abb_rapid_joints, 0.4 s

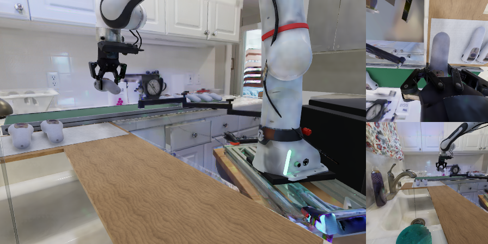R joints -29 10 0 -112 -7 131 36, 550 -322 179, 10 -16 -98, 87 49 1, 58. Camera 400 591 237, -16 -96 -22, -99 17 0
MoveAbsJ [-29.0,10.0,0.1,-112.2,-6.5,131.5,35.7], vmax, fine, tool0;
g_MoveTo 58.5;

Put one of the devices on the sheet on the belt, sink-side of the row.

MoveAbsJ [-33.5,10.0,-2.6,-111.3,-5.0,129.9,28.2], vmax, fine, tool0;
g_MoveTo 18.2;
